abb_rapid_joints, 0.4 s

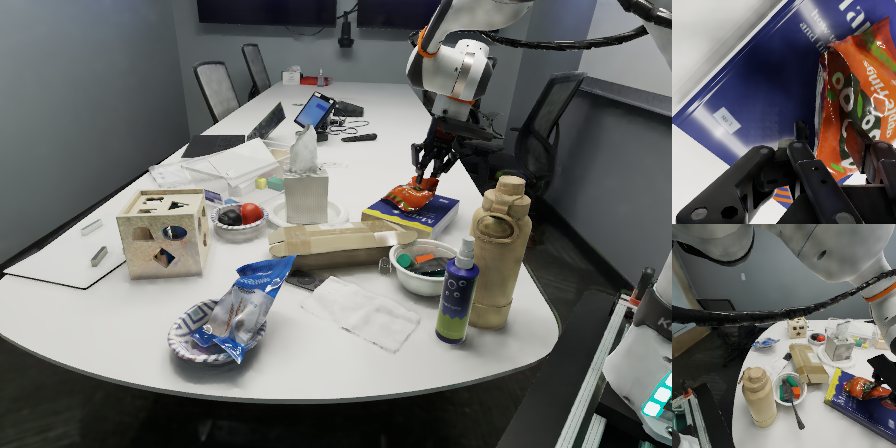R joints -5 41 -34 -98 45 126 -29, 572 -333 109, 13 20 -97, 53 81 23, 34. Camera 71 567 467, 60 -66 -44, -73 -68 3
MoveAbsJ [-5.1,41.4,-33.8,-98.3,45.0,125.6,-29.4], vmax, fine, tool0;
g_MoveTo 34.0;

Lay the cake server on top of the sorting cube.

MoveAbsJ [-5.0,41.3,-33.9,-98.3,44.8,125.0,-29.2], vmax, fine, tool0;
g_MoveTo 33.8;
